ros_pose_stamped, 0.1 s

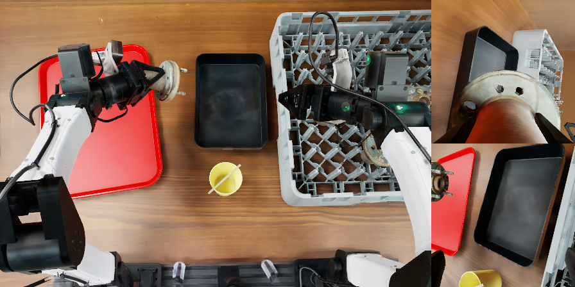R 354 -153 220, 45 63 -64, 26 -78 -57, 94. L 431 155 175, 50 -71 -50, 13 -51 85, 46. Camera 42 30 909, 30 -1 -95, -3 -100 0
right_pose: {position: {x: 0.3543, y: -0.1525, z: 0.2197}, orientation: {x: -0.904, y: -0.049, z: -0.264, w: 0.331}}
right_gripper: {position: 0.0945}
left_pose: {position: {x: 0.4310, y: 0.1545, z: 0.1750}, orientation: {x: 0.848, y: 0.181, z: 0.195, w: 0.459}}
left_gripper: {position: 0.0461}

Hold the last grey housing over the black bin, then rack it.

right_pose: {position: {x: 0.3462, y: -0.1364, z: 0.2192}, orientation: {x: -0.878, y: -0.008, z: -0.246, w: 0.410}}
right_gripper: {position: 0.0950}
left_pose: {position: {x: 0.4051, y: 0.1038, z: 0.2047}, orientation: {x: 0.795, y: 0.135, z: 0.145, w: 0.573}}
left_gripper: {position: 0.0000}
